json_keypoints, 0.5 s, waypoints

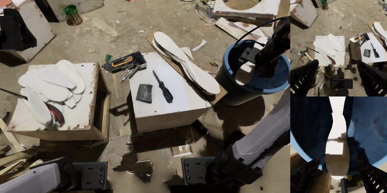R 389 -480 -1, 11 -14 -98, -66 -75 4, 91. L 274 274 307, 47 -1 -88, 1 -100 1, 94. Camera 43 7 545, 39 -3 -92, -4 -100 2
{"right": {"points": [375.8, -463.8, 116.8, 424.9, -438.6, -3.3, 352.3, -522.3, 0.6]}, "left": {"points": [217.5, 274.8, 412.7, 275.0, 216.8, 307.9, 273.9, 330.8, 306.2]}}

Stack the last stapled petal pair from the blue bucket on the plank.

{"right": {"points": [376.7, -464.2, 94.7, 424.6, -436.7, -25.5, 353.0, -522.1, -21.9]}, "left": {"points": [217.4, 274.8, 412.8, 274.9, 216.7, 308.1, 273.9, 330.7, 306.4]}}
